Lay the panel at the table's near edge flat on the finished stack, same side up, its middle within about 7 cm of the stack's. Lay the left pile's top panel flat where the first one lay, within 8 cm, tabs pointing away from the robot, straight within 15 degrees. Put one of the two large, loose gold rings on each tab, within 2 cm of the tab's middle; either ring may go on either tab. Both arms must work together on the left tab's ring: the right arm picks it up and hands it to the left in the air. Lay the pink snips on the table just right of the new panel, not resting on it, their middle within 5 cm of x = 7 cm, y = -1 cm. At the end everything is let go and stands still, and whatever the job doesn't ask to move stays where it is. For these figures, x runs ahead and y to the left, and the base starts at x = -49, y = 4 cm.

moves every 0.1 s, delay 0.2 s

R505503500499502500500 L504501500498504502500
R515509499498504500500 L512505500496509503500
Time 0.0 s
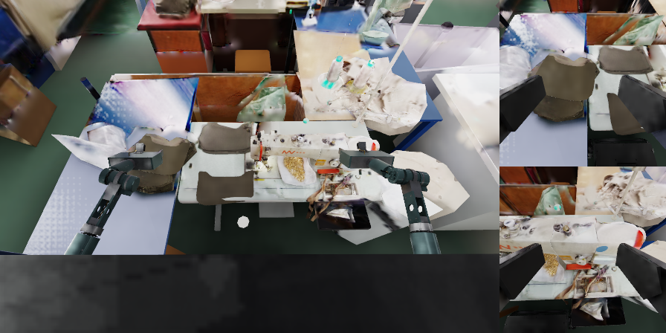C562 R602689374499568574600500501080e609642235 L398691368499570572600499502080e392642231 E500561

R523513500498506500488 L520507503493518507492
R529516500497508500488 L526509503490526510492
R530517500496509501487 L529508505488529512490
R530517500496509501490 L528508505488530513492
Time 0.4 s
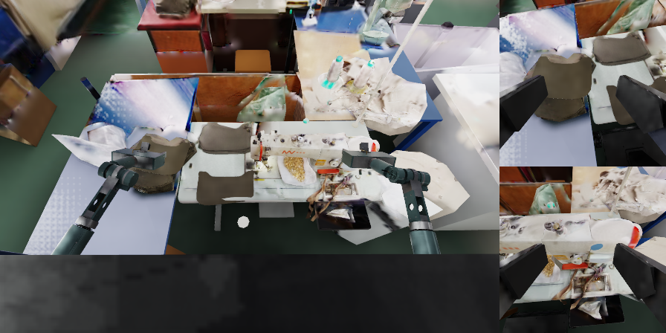C562 R609693374504570572600500494071e608642236 L404693369508577563597508477073e383639240 E500561

R531518500496509500487 L529508506488530512491
R531518500496509500490 L529509506488530512493
R530517500497509501488 L530507507489530512491
R530517499497509501490 L530507506488530512492
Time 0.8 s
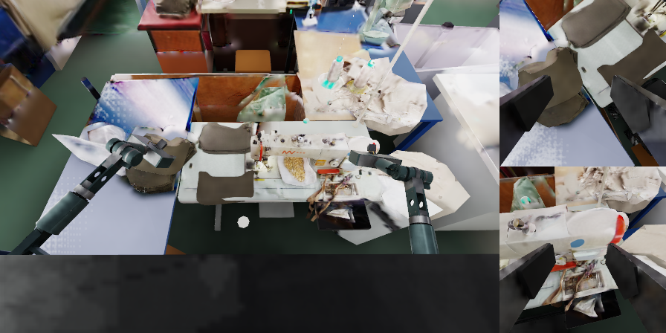C562 R621699376512573567598500482054e606642241 L416697371516590540574516435061e373632262 E500561

R524514499497507501491 L530508506488530512490
R518510499497505500494 L531507507488529512492
R511506498498503500500 L531507506488529512491
R506503498 L531506506489528511493
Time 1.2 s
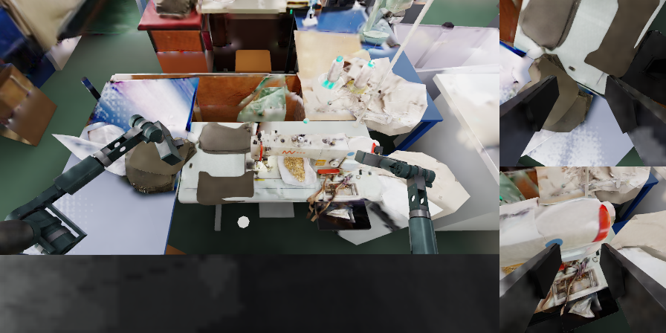C562 R629704376517576563596500473041e606642245 L426702373510598515536511407048e380621285 E500561

R504503497 L524504504492520508495
R504503497 L518502503495512505500
R504503497 L511502500498506502500
R504503497 L506500499
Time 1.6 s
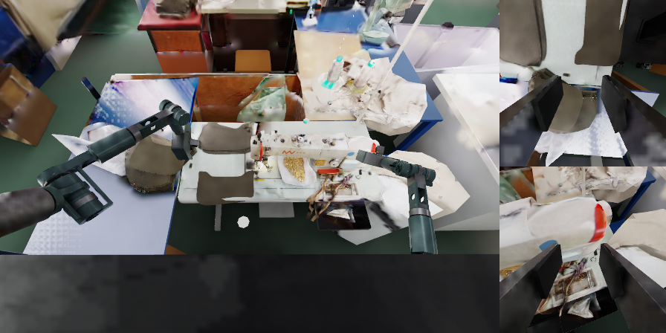C562 R630705376518576563596501472041e605642246 L434704375499600501506501400040e395612299 E500561

R502501498 L504502498
L504502498
L504502498
L504502498
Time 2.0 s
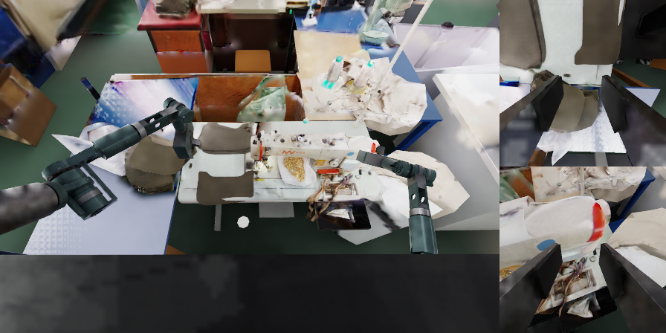C562 R631705376518576562596501472041e605642246 L435703375499600501504501400040e397610301 E500561

L503501498
hold
hold
R500500495 L500500495 B505500500
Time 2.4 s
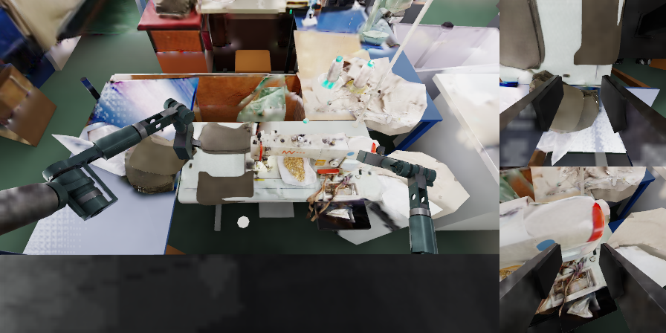C562 R631705376518576562596501472041e605642246 L435704375499600501504501400040e397610301 E500561

R501500490 L500500490 B510500500
R501501487 L500501488 B515500500
R500500487 L500501488 B518500500
R500500487 L501500488 B519500500
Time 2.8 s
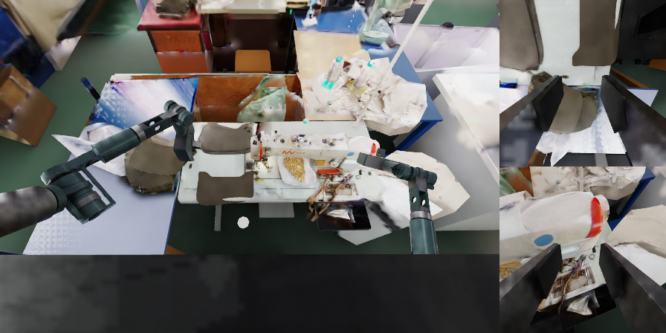C562 R634705372519576562595501470041e606642242 L439703374500600501502501400040e396612301 E500561

R501500487 L500500488 B519500501
R501501487 L500500488 B519500501
R500501488 L500501488 B519500501
R501500488 L500501488 B519500501
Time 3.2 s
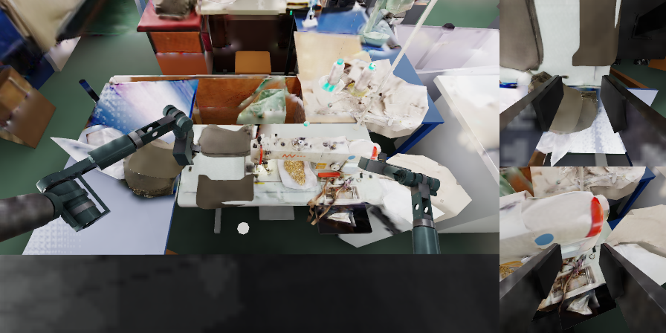C560 R635702373518576562596501471041e610638243 L440699373500600501504501400040e395611301 E500561

R501500487 L500500488 B519499501
R501500487 L500501488 B519499501
R500500487 L501501488 B520499501
R500500488 L501500488 B520499501
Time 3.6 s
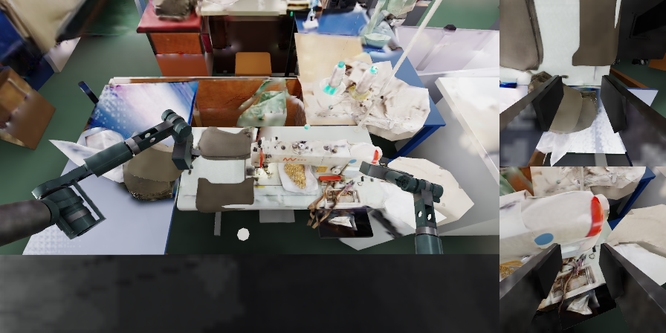C561 R633703361519576561595501469041e605640232 L438701366500600501501501400040e389615297 E500561

R501501487 L500500488 B520499501
R501501487 L500500488 B520499501
R500500487 L500500488 B519499501
R500500488 L501501488 B519499501
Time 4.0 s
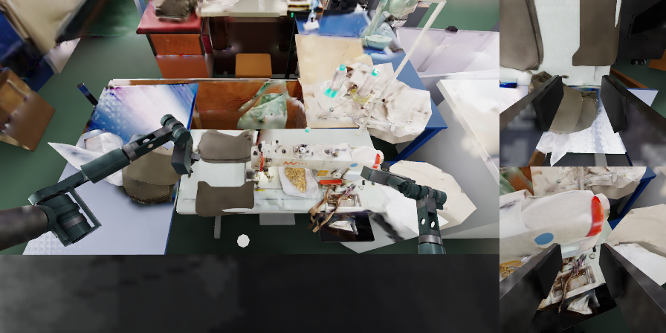C561 R634704356519577561595501469041e606640227 L439701361500600501501501400040e387618293 E500561

R501500488 L501501488 B519499501
R501500487 L500500488 B519499501
R501500487 L500500488 B519499501
R500500487 L500500488 B519499501
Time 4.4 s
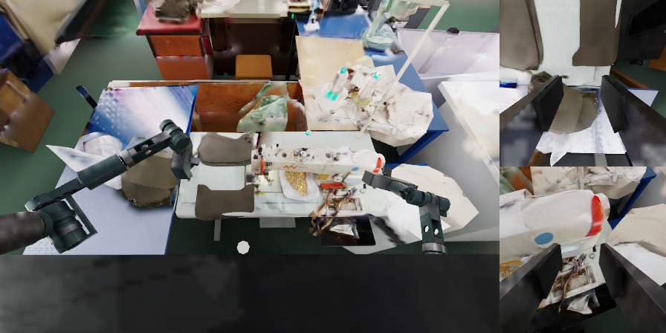C561 R632704352519577561595501470041e605640222 L437702355500600501502501400040e383621289 E500561

R500500488 L501500488 B519499501
R501501487500501500500 L500500488499501500500 B520499501
R500500487 L500501488 B520499501
R500500487 L500500489 B520499501
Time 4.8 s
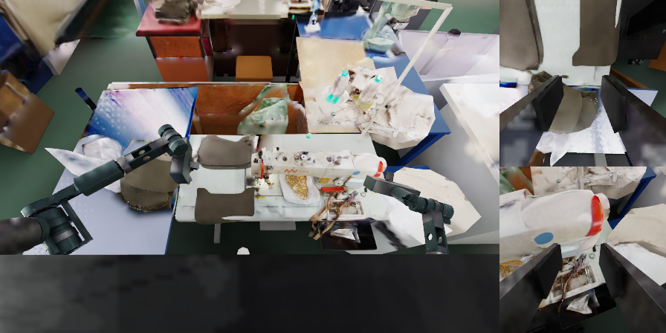C561 R635705343519577561595501469041e608640215 L440703348499600500502500400040e384624284 E500561

R500500488 L501500488 B520499501
R501501487 L501500488 B519499501
R501500487 L501500488 B519499501
R500500487 L500500488 B519499501
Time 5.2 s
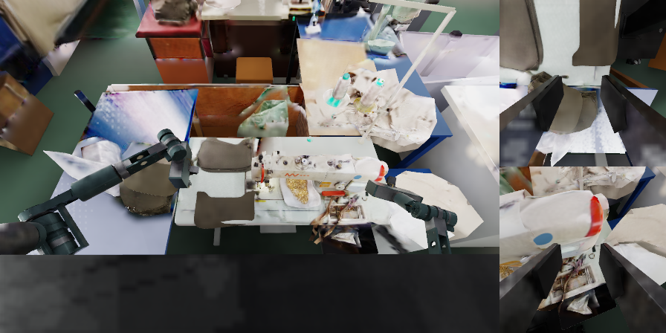C561 R631707343519577562595501470041e604641214 L436705345500600500502500400040e378627283 E500561

R500500488 L500500488 B519499501
R500501488 L500500488 B519499501
R501501487 L500500488 B519499501
R500500487 L500501488 B519499501
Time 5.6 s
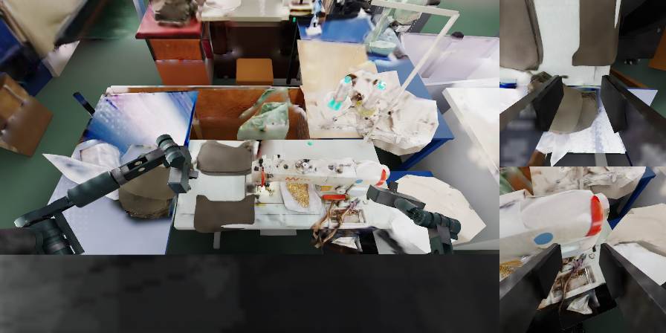C561 R634703336519577561595501469041e608634207 L439700340500600500502500400040e380623279 E500561

R500500487 L500501488 B520499501
R500500487 L500500488 B520499501
R501500487 L501500488 B520499501
R501500488 L501500488 B519499501
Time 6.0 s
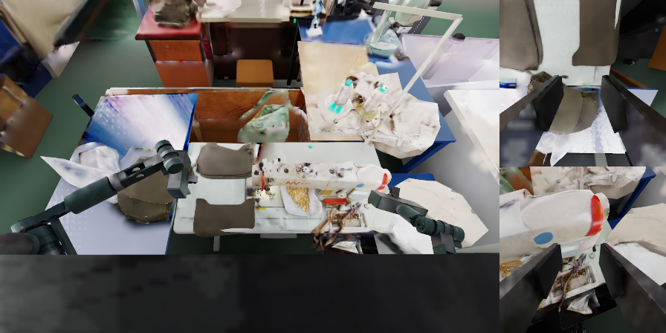C561 R635704328520577561595501468041e607634199 L440702334500600500501500400040e378627276 E500561

R500500488 L500500488 B519499502
R500501487 L500500488 B519499501
R500501487 L500500488 B519499501
R500500487 L501500488 B519499501
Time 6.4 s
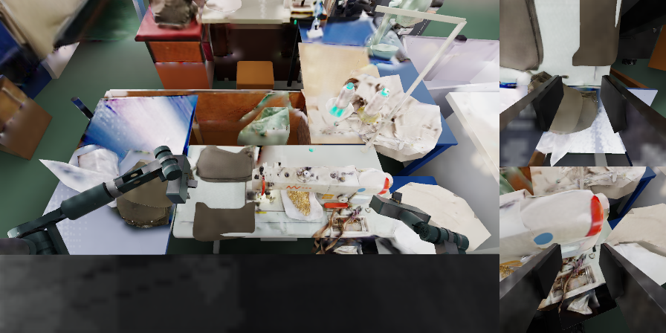C561 R634704327519577561595501469041e607632199 L439701332500600500502500400040e376627275 E500561

R501500488 L500500488 B519500501
R501500488 L500500487 B520500501
R500500487 L500500488 B520500501
R500500487500501500500 L501500488500501500500 B520499501
